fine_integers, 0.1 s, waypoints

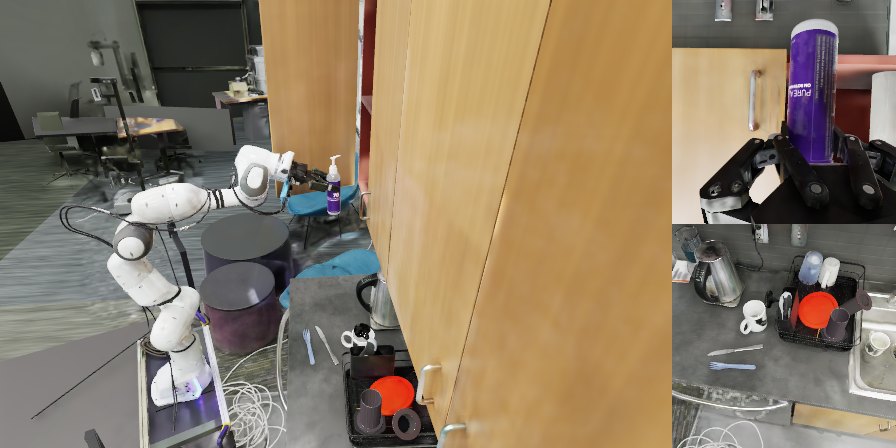R 601 -29 644, 85 -41 -34, 43 90 -3, 48. Camera 81 -1112 1205, 37 77 -51, 90 -43 0
60149,-2874,64401,4067,18891,-3229,4798

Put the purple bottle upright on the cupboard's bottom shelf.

66822,-535,67401,2884,19482,-2252,802
